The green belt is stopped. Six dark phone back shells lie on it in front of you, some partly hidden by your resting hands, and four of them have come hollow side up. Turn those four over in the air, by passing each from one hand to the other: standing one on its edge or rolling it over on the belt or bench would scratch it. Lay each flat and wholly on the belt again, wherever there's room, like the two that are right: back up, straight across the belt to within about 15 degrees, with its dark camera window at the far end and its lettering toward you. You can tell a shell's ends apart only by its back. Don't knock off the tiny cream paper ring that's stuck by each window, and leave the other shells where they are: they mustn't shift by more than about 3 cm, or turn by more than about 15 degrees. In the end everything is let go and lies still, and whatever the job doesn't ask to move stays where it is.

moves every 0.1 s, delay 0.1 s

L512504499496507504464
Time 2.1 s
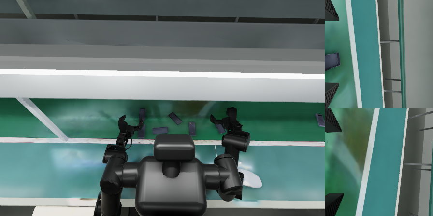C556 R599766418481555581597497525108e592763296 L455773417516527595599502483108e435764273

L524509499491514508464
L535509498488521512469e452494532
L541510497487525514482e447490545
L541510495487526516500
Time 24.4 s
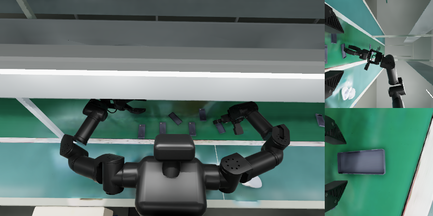C556 R611801418490594534404500470072e635704331 L481731409599512499499500400072e394727329

R500511499499500500460
R499504499499500500460
R499501500500500500467
R500500500500500500484
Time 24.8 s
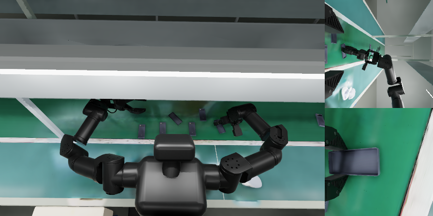C556 R611804418490594533404500471047e634705332 L481731409599512499499500400072e394727329

R500500500500500500484
R500500500500500500484
R498491499
R497483498499501501490
R487481490493506505490
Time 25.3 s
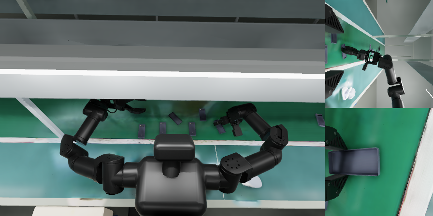C556 R609801417489594532404499471047e634705333 L481731409599512499499500400072e394727329

R479485482488511508490
R464491476483515512490
R456495471480518514490
R451494471478519515490
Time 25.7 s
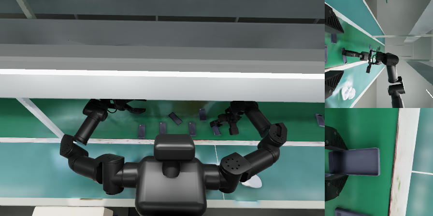C556 R595796407477596513403477495047e631705336 L481731409599512499499500400072e394727329

R451493470477519515490
R450489473477519515490
R449486475477519514490
R447481479477519514490
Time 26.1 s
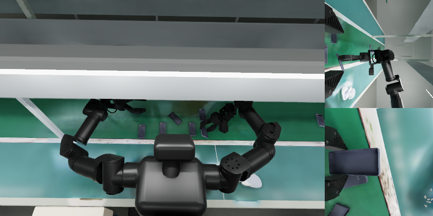C556 R572790397454588492415459533047e629708338 L481731409599512499499500400072e394727329

R446477480477519514490
R448473486477519514490e505508491 L507501500
R448470490478518515490e504508491 L515501500
R447466497478519516490 L522502500
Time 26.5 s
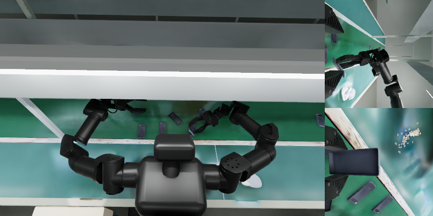C556 R548778393431570482440458568047e630710336 L483731409599512500500500400072e395728330

R449463502478519515490 L525502501
R452461508478518515490 L529501501
R454460513478518515490 L532501500
R456460519478518515490 L530501499
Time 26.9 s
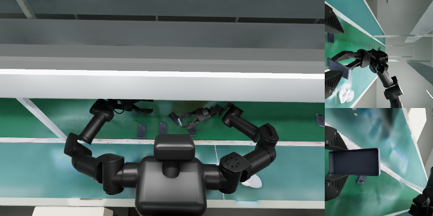C556 R528762398412546487473475593047e630712336 L495733409599512500500500400072e398731332

R458459521479518515490 L527501500
R467466521482516513490e494509503 L523501501
R474472518485512510490e494510503 L520500500
R486485510492506506490 L511500500
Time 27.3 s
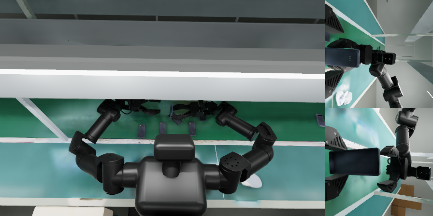C556 R515748408403525500500499600047e628713337 L505734409599512499499500400072e401733335

R495494502 L503499500
hold
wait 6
L507499500500500506500
L515500500500500512500
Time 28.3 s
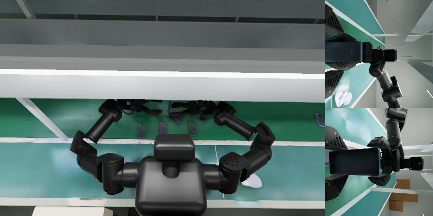C556 R513746408403523500500500600047e627714338 L507734409599515500500499400072e402732337

L521496499501500512500
L522498499500500510500
L520499498500501505500
L516499499
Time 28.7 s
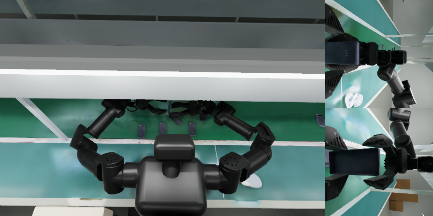C556 R513746408403523500500500600047e627714338 L514733409596528500500501400072e404729341

L508501499500501501460
L503501499500501500460
L500500499500500500467
L501501500499500500484
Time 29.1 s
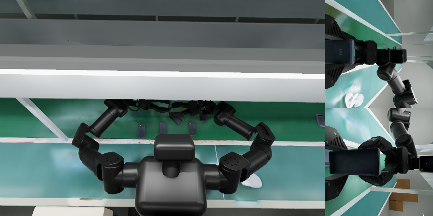C556 R514746409403523500500500600047e627714338 L516734409596529500500501400047e405729342

L501501500500500500484
L500501500500500500484
R500500499500500500526
R500500499500500500526
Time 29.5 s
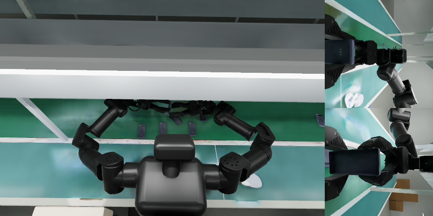C556 R514746408403523500500500600050e627714338 L516734409596529500500501400047e405729342

R500500500500500500521
R501500501500501500509
R509499501 L492506499503504503490
R517498501500500499500 L485513499506507507490
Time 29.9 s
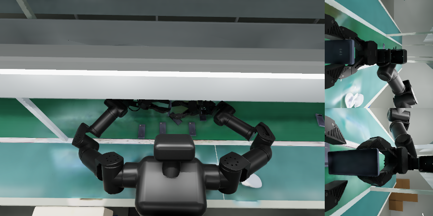C556 R514746408403523500500500600071e628714337 L515735408595531498497502400047e405728343

R520503506498503495500 L479525503511512512490
R518506509497506493500 L476534504515517517490
R512512510496508490500 L477539507517518519490
R508520511495510487500 L477539508518519519490
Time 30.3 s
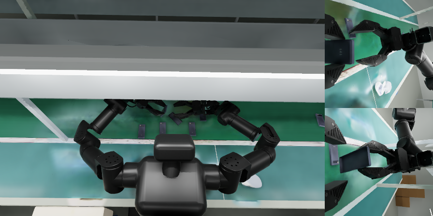C556 R521749411406532506508505600071e630711335 L506749409584553486472521406047e409726348

R504524511494510485500 L475540510517520519490
R503526512493511483500 L473539512517520519490e523496520
R501525511493511483500 L472538514517519519490
R500523509493510484500 L472537515517519518490
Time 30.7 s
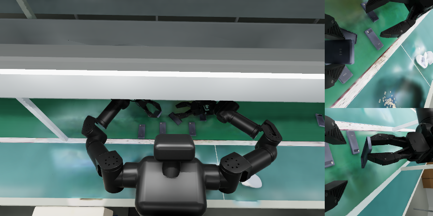C556 R524761417418555517527512595071e629707338 L495766413560578482438531428047e418723355

R502524509493511484500 L471535517517520519490
R503524509493511484500e481503519 L470534518517520520490
R503523508493511483500e477505522 L470532520518520519490
R503522509493511484500 L470530522518519519490
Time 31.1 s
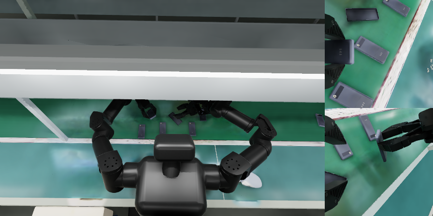C556 R527772420438575522547513587071e622707346 L483782421531595493412526460047e426720361

R503521507493511484500 L471528523517519519490
R506521508493512484500 L473526523517520519490
R505520507493511484500 L476524520515518517490
R506520507493511484500 L481522517513515514490
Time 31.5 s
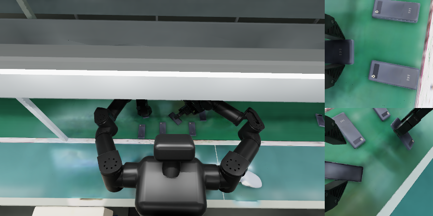C556 R530782423462590521564510576071e610708356 L471794431505599513401507491047e431717364

R505517505493511485500 L491520510508509508490
R506517504493510485500 L498520503503504503490
R506515503494508487500 L498518501
R505512503496507490500 L500515500
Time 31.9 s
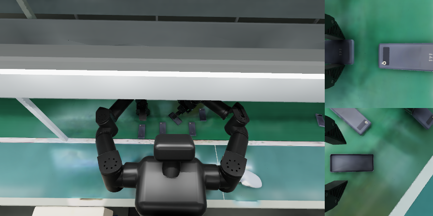C556 R532789424484598515576502565071e596708363 L469803434500598521400500500047e432718364

R503506502498504494500 L500508500
R501502500e495493503 L500503500
Re500493501
R503500501
